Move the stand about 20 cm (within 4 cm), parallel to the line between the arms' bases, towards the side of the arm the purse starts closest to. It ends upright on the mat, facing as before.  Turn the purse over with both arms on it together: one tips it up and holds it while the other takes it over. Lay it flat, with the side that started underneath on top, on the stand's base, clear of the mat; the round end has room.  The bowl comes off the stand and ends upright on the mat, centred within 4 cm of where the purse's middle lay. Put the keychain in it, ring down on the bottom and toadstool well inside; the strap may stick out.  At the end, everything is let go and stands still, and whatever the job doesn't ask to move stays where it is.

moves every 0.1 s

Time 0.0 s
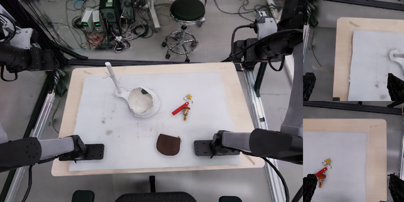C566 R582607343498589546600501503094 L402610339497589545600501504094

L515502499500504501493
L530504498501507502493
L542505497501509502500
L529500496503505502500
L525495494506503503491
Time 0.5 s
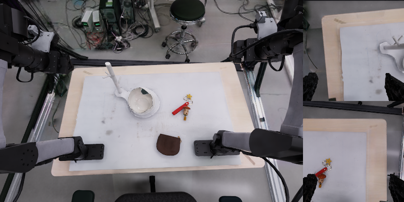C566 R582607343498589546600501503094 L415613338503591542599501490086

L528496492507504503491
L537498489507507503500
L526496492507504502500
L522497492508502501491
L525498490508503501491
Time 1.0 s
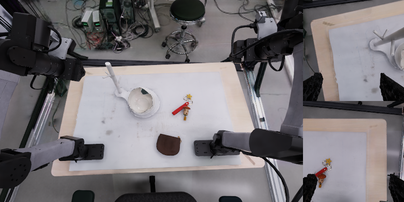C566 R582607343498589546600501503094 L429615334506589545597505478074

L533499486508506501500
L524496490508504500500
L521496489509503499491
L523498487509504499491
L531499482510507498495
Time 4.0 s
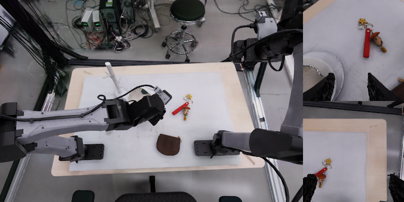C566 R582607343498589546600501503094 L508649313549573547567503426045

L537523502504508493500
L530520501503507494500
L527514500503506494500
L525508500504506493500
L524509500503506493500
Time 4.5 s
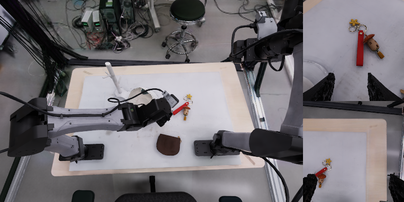C566 R582607343498589546600501503094 L517659314554571546563502422045

L520511499503505495500
L517509499503505496500
L515506499503504496500
L513505498502504496500
L512505498502504496500
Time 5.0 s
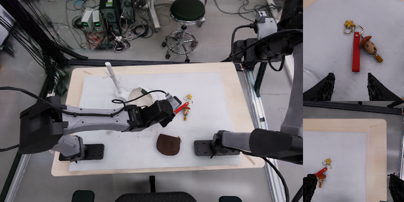C566 R582607343498589546600501503094 L521663315557569545560502420045

L512507498502504497500
L511507498502504497500
L510505498502503498500
L508502498501503498500
L507500498501503498500
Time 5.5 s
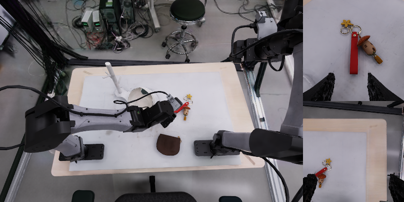C566 R582607343498589546600501503094 L523666315559568544559502419045

L506499498501502498500
L506499498502502498500
L506499498502502498500
L505500498
L502501499
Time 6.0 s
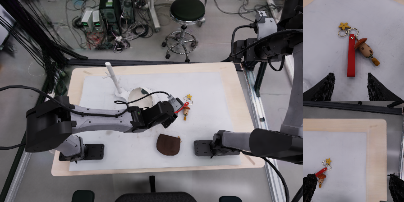C566 R582607343498589546600501503094 L524665314560566544558501418045

hold
hold
hold
hold
L506513505499500500493
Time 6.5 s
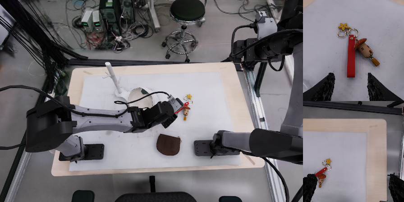C566 R582607343498589546600501503094 L524665314561566544557502418045

L512526510499499500493
L517535514
L518531516
L521520519501499495500
L522508520502498493500
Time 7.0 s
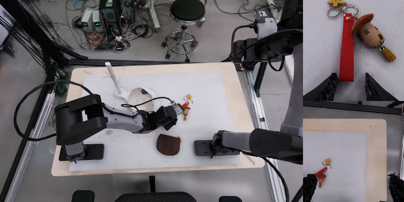C566 R582607343498589546600501503094 L528683316558570542557503418038

L520505518502498493500
L511506513501499497500
L504505510
L499506508
L497506507
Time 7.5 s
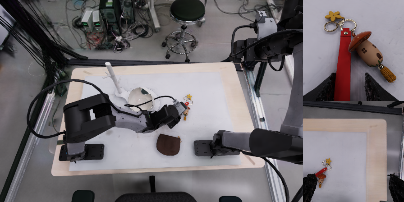C566 R582607343498589546600501503094 L532683318562565544557502418038

L497506507
L497506507499498502500
L497506506499498502472
L496506504499499502472
L497506500498499503486
L497506497498500503495
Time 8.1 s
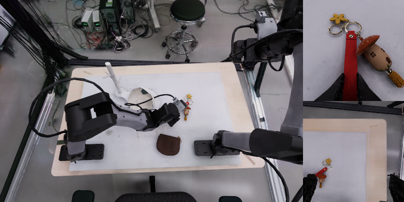C566 R582607343498589546600501503094 L532683320562564545558502419016

L497506497498500503495
L496506497499500502495
L496506497499500502504
L496505497
L496505497
L496505497
L500489496
L503473496
L506455496
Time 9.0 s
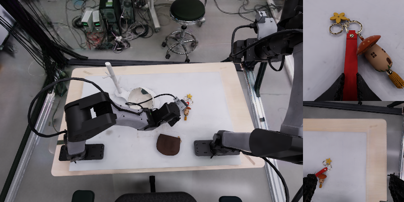C566 R582607343498589546600501503094 L532683320559567545558502419016

L508438495
L509418494500500497500
L513422496502500493500
L516431500504499489500
L515424500504499488500
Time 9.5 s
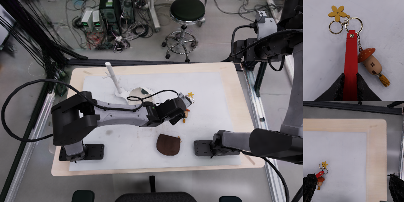C566 R582607343498589546600501503094 L531673318552575541557505418016

L504413498501496490500
L507412500502496488500
L509420502504497485500
L501420500502495487500
L487417496500494491500
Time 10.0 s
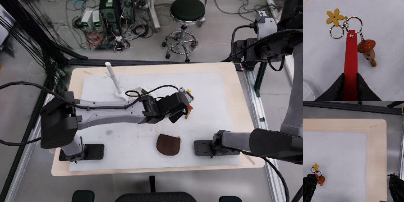C566 R582607343498589546600501503094 L528660316548579539560504420016

L491419498501494490500
L499425500504496486500
L492424498503495488500
L478422494501493491500
L483423496502494489500
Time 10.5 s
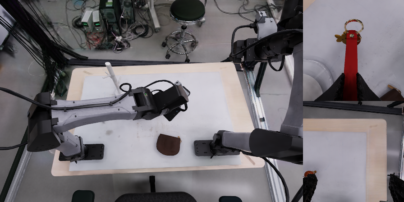C566 R582607343498589546600501503094 L521647314542583538564502423016

L492430499504496486500
L485430497504495488500
L474430495502493490500
L479432496503494489500
L473425495503493488500
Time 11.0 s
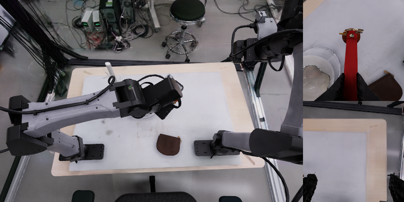C566 R582607343498589546600501503094 L513637312538585537568501427016

L469431495503493489500
L464436494502492491500
L469443496503493490500
L467447497503492491500
L463451498502491492500
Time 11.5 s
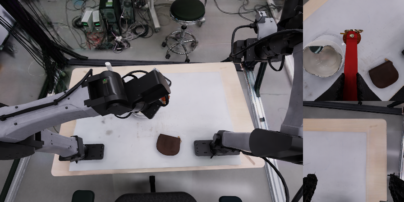C566 R582607343498589546600501503094 L499625308533588535573500432016

L461452498502490492500
L457457499501488493500
L457463502501486494500
L460470504500485495500
L469473505501487494500
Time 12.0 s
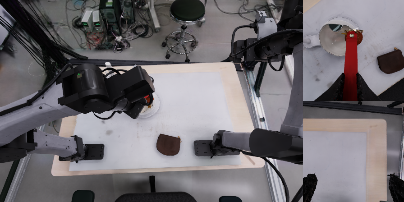C566 R582607343498589546600501503094 L486621306523592533580502440016

L475475505502489493500
L479475504503490492500
L483475504504491491500
L485476504504492490500
L487476506504492490500
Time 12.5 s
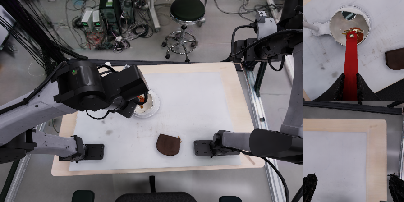C566 R582607343498589546600501503094 L478622305513594531586505449016

L488477506504493490500
L489479505504494491500
L490479504504494491500
L492479504505495490500
L494478504506496489500
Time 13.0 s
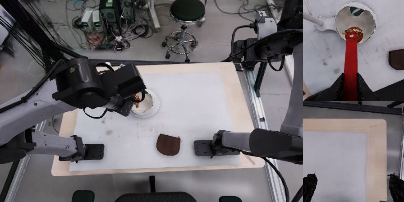C566 R582607343498589546600501503094 L475622305509595529589505454016

L497478504506497489500
L497478504506497489500
L498479504506498490500
L498479505506498489500
L499480505506498490500
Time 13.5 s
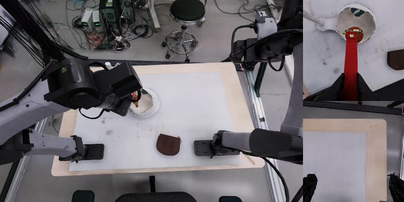C566 R582607343498589546600501503094 L473620305513594531589503455016

L500485505505499493500
L504491505504499495500
L506495505503499497500
L505497505503500498500
L504497504
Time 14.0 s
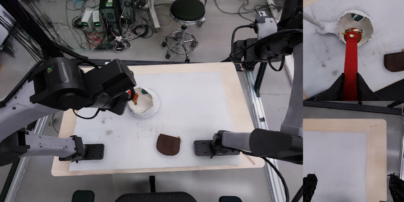C566 R582607343498589546600501503094 L473617306517593534590500456016

L503498503
L502499501
hold
hold
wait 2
L499516502
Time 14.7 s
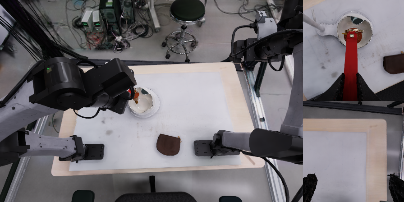C566 R582607343498589546600501503094 L474616307518592535590499457016

L498530506
L497542507500500501500
L497544509
L500542509502502499500
L501540510503502498500
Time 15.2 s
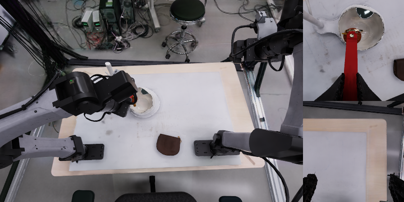C566 R582607343498589546600501503094 L471631309514593535591502458016

L504536513499502500500
L506532518494502501500
L510523522487502504500
L512522520479503508500
L516516517475505509500
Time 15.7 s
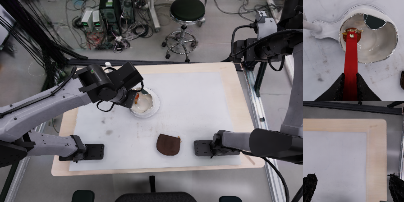C566 R582607343498589546600501503094 L474642320509596527592502461016

L513512511473505509500
L511520503474505510500
L511529497474505511500
L510536491477505510500
L509541485477504509500
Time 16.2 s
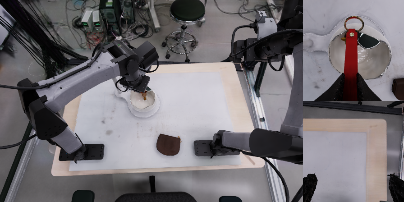C566 R582607343498589546600501503094 L484645331505599514591501459016

L500538476478503509500
L497538471478503509500
L495537467479503508500
L495538466479502508500
L494535466480502508500
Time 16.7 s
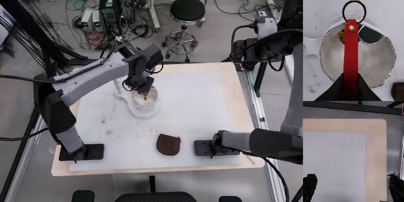C566 R582607343498589546600501503094 L487651333504599510591501459016

L492536465480502509500
L491536463480502509500
L491536462481502509500
L491536462480502509500
L491535462480502510500
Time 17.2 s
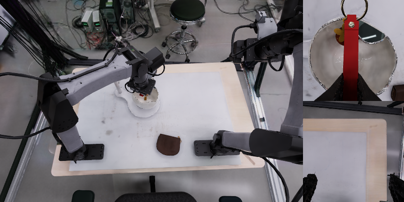C566 R582607343498589546600501503094 L489654332504600508591500458016

L490535463480501510500
L488533463481501510500
L486529465482500510500
L486525467483500509500
L486524468484500509500
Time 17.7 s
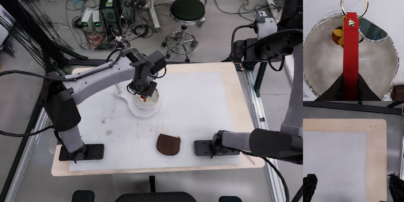C566 R582607343498589546600501503094 L490658331503600505590499457016

L486524468484500509500
L486524468484500509500
L486524468484500509500
L486521469484500509500
L487516474486500508500
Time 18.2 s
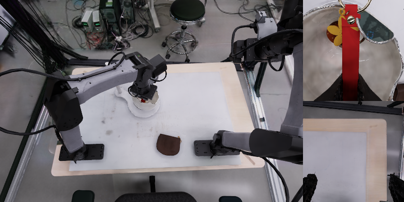C566 R582607343498589546600501503094 L490662327501600500590499457017

L487508479489500507500
L485504483492500507500
L485502487494500506500
L487501492496500506500
L490500496498500504500
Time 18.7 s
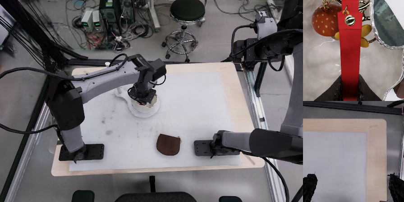C566 R582607343498589546600501503094 L487664321496599489590499457016

L495498501
L502496507504500499500
L510492514507500494500
L514491516508500493500
L514492516508500493500
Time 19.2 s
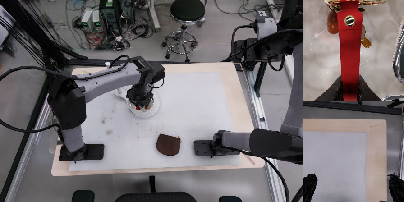C566 R582607343498589546600501503094 L483665318489598484590503457016

L514492516508500493500
L513492515507500493500
L511493513507500494500
L508494510505500495500
L504495506504500497500
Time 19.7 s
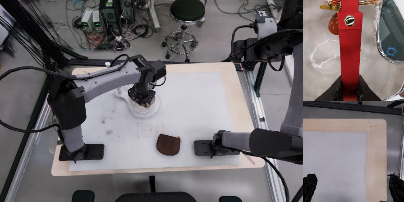C566 R582607343498589546600501503094 L487665321494599489590500457016

L501495503
L500495501
L498496500
L498498499
L498500498
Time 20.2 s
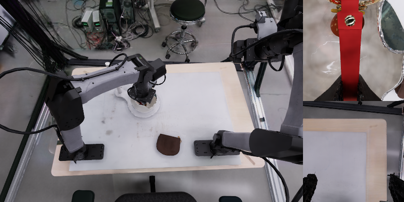C566 R582607343498589546600501503094 L487663322497600491590499457016

L498501498
L498501498
L498502498
L498501498
L498501498
L498501498
L498501498
L498501498
L496494498494500503500
L494488497490500505500
L492483496488501506500
L487489493485501508500
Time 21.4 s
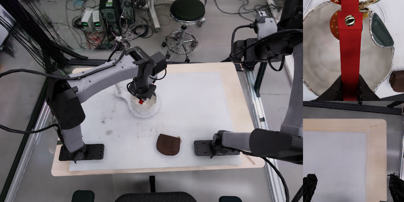C566 R582607343498589546600501503094 L487656324497599491591499458016

L481497486484501509500
L479501484486502508500
L478502484489502506500
L479500485491502504500
L477498484493501502500
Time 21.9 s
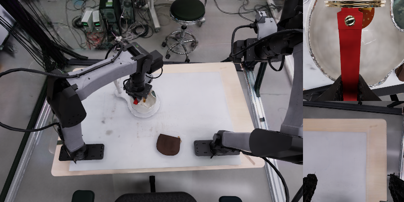C566 R582607343498589546600501503094 L481654322490598483591502458016

L476493482494501501500
L476491482495501500500
L477492482495502500500
L479495482494502501500
L481497484494502502500
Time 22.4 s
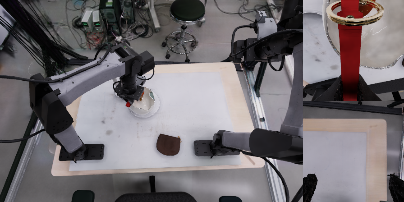C566 R582607343498589546600501503094 L474651318491598482591501458016

L484498485494501502500
L487499487494501501500
L488499488494501501500
L489499489495501501500
L488499488494501501500
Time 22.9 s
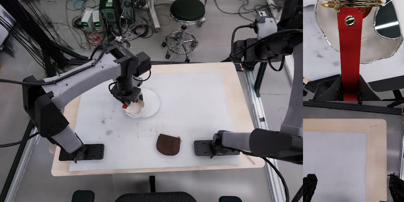C566 R582607343498589546600501503094 L471650316490598482591501458016

L487499487494501501500
L488499487494501501500
L490499488494502501500
L492500490494502501500
L494501491494501501500
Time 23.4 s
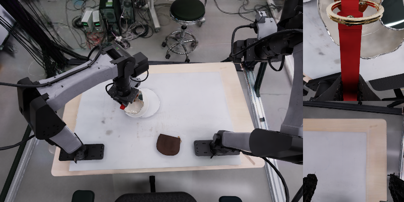C566 R582607343498589546600501503094 L469649314490598481591501458016

L494501491495501501500
L494502491495501501500
L494502491495501501500
L495501493495501501500
L497500495497501500500
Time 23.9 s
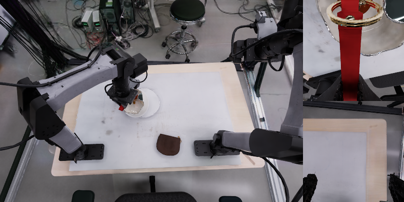C566 R582607343498589546600501503094 L468649313489597479590501457016

L499500497
hold
hold
hold
hold
L495492499504505498500
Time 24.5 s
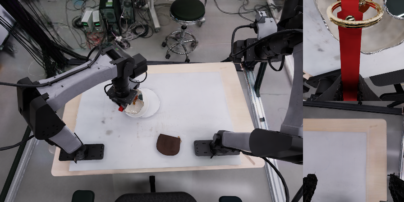C566 R582607343498589546600501503094 L467649312489597477590500456016

L490485499507510496500
L489477503511516494500
L492474508513519493500
L495474516514521493500
L500474522514522493500
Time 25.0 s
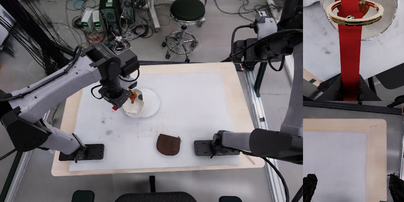C566 R582607343498589546600501503094 L464641311496599488580496440016

L503471527515523492500
L505468530516523491500
L504476523513517493500
L504484517510511496500
L504492512507506498500
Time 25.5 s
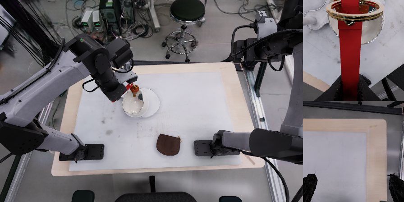C566 R582607343498589546600501503094 L464633317504600498565496424016

L504494512506503499500
L505494512506501499500
L505494512506500499500
L505495511505500499500
L504498508503500499500
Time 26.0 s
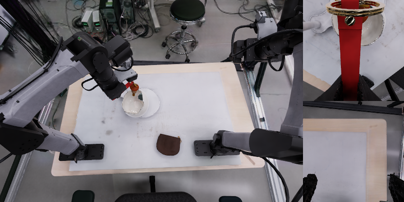C566 R582607343498589546600501503094 L465632318504600501564498423016

L504501506
L504502505
L504502504
L503502503
L503502503
L502502503
L502502502
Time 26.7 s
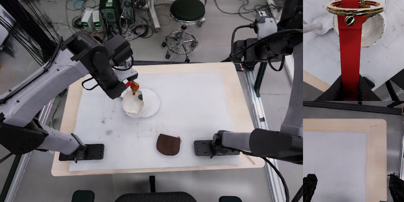C566 R582607343498589546600501503094 L465632319504600502564499423016

L501502501
hold
hold
hold
L500500500500500500509
hold
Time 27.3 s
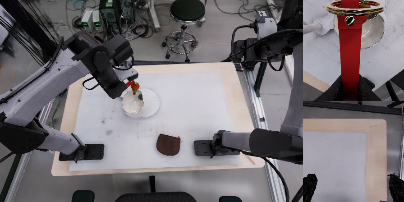C566 R582607343498589546600501503094 L465632320504600502564499423016

hold
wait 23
L485502497499500499500
L470503496499500497500
L457504493499500496500
L467499490500501495500
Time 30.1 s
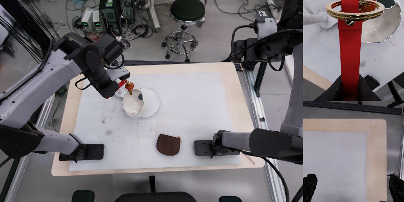C566 R582607343498589546600501503094 L456634321504600502567499425017

L471498484501503494500
L471504480500504493500
L463509476499503493500
L473505482500503494500
L478507480502504493500
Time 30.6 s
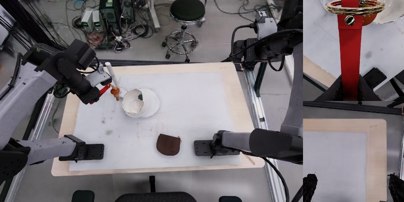C566 R582607343498589546600501503094 L442635316509600503567496426017

L478513477502504492500
L472518472501503491500
L474521474504503490500
L479526477506505490500
L490521484505506492500
